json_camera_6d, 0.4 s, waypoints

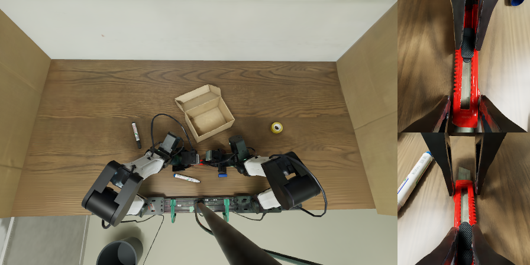R 31 136 883, -87 16 48, 1 -95 32, 14. L -37 138 890, 61 25 75, 2 94 -33, 26. Camera 903, 3 -32 -95
{"right": {"position": [0.031, 0.136, 0.883], "rotation": [-0.500, -0.281, -0.819, 0.006, -0.947, 0.322], "gripper": 0.014}, "left": {"position": [-0.037, 0.138, 0.890], "rotation": [0.795, -0.215, -0.568, 0.018, 0.943, -0.332], "gripper": 0.026}}

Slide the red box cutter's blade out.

{"right": {"position": [0.030, 0.132, 0.870], "rotation": [-0.483, -0.240, -0.842, -0.006, -0.961, 0.277], "gripper": 0.027}, "left": {"position": [-0.037, 0.136, 0.884], "rotation": [0.786, -0.211, -0.582, 0.026, 0.950, -0.311], "gripper": 0.046}}
